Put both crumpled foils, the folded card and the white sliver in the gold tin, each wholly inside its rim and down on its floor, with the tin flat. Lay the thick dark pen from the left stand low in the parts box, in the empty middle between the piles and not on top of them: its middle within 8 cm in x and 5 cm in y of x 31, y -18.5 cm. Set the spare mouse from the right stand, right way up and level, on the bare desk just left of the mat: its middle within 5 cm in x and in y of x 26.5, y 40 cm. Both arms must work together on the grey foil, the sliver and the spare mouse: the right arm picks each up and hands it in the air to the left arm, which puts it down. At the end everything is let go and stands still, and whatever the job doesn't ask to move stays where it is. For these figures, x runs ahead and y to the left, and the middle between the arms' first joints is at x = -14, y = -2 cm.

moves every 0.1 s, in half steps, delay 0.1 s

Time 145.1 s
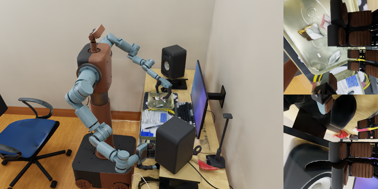C534 R526807512585507447447510416078e432769523 L544796676453585478588543478040e481752776

R525510489
R523506491
R514502496500500500465
R506498503500500500465
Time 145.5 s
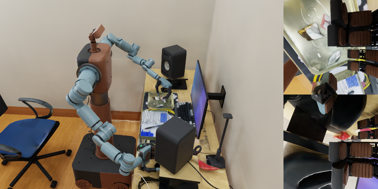C534 R531810510585507447447510416066e438764520 L544796676453585478588543478040e481752776

R502498504
hold
hold
hold
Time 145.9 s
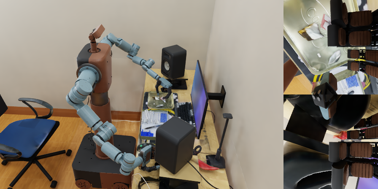C534 R532809510584507447446510416046e438764520 L544796676453585478588543478040e481752776

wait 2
R494496501
R488490503
R475484513
R466482518
R457480523
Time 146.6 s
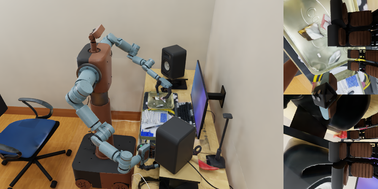C534 R528807512584508447446510416046e434768523 L544796676453585478588543478040e481752776

R451478526
R449478528
R447478529
R459482523
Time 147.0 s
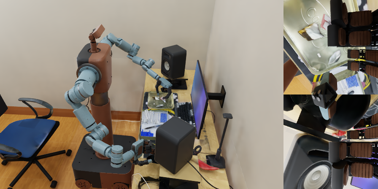C534 R518802517584508447446510416046e424774529 L544796676453585478588543478040e481752776

R472488518
R487494508
R496498502
hold
